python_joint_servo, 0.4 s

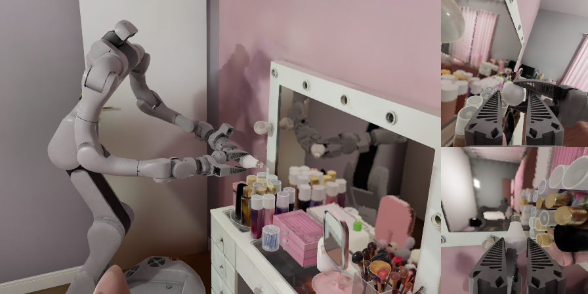R joints -72 -7 -1 -108 93 -38 -3, 510 4 279, 75 65 -14, -10 -9 -99, 60. L joints 63 40 20 -105 -45 1 -25, 507 17 281, 64 -76 -12, -70 -64 31, 74. Camera 591 -1830 1013, -10 93 -34, 99 10 0
right.servo_j([-1.249, -0.114, -0.010, -1.886, 1.618, -0.664, -0.052])
right.gripper.move(0.060)
left.servo_j([1.098, 0.691, 0.353, -1.824, -0.782, 0.021, -0.434])
left.gripper.move(0.074)

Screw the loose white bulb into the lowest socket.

right.gripper.move(0.054)
left.servo_j([1.074, 0.655, 0.359, -1.806, -0.754, 0.043, -0.432])
